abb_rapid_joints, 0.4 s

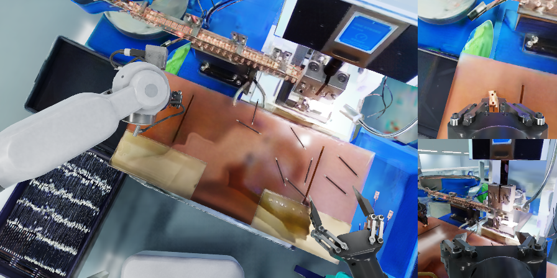R joints -98 64 73 134 37 -34 -26, 420 -332 164, 93 25 -26, 26 -96 2, 88. L joints -33 -75 79 -66 -153 35 -54, 667 30 11, 34 -3 -94, -10 -100 0, 13. Camera 348 -90 771, 27 1 -96, 5 -100 0
T_ROB_R: MoveAbsJ [-97.7,63.6,72.6,134.3,36.6,-34.1,-26.4], vmax, fine, tool0;
T_ROB_R: g_MoveTo 87.8;
T_ROB_L: MoveAbsJ [-33.3,-74.7,78.6,-66.0,-152.7,35.0,-53.6], vmax, fine, tool0;
T_ROB_L: g_MoveTo 13.0;

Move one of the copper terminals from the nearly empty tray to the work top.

T_ROB_L: MoveAbsJ [-33.4,-74.9,78.6,-65.9,-152.9,34.9,-53.8], vmax, fine, tool0;
T_ROB_L: g_MoveTo 26.8;
